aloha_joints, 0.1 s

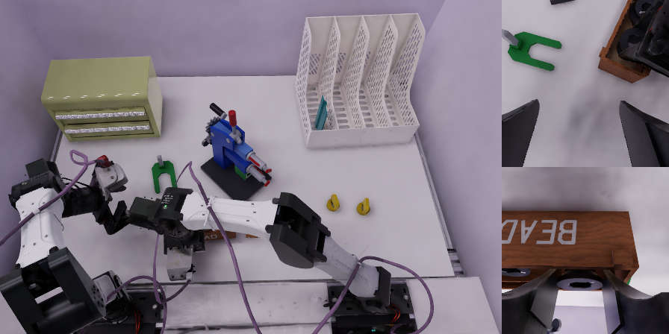R joints 73 137 121 -71 9 -111, 197 148 54, 17 0 -99, -7 100 -1, 45. L joints 27 69 47 -63 58 85, 225 280 136, 42 -74 -53, -87 -49 -1, 87. Camera -165 16 952, 51 -4 -86, -4 -100 2
[0.478, 1.199, 0.814, -1.097, 1.016, 1.484, 1.00, 1.281, 2.389, 2.111, -1.243, 0.164, -1.935, 0.51]

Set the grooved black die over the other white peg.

[0.478, 1.199, 0.814, -1.097, 1.016, 1.484, 1.00, 1.279, 2.399, 2.055, -1.170, 0.164, -1.936, 0.22]
